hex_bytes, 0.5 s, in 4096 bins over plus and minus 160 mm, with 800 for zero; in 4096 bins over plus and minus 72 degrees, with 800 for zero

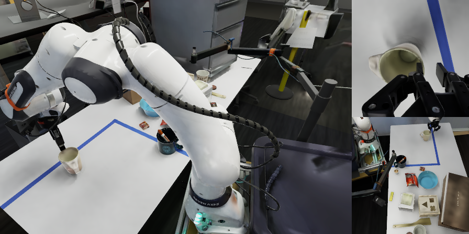R -493 677 641, 7 99 -11, -64 13 76, 29. Camera 797, 0 63 78, 100 0 0

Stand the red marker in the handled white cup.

28E6067F982580F452AE0
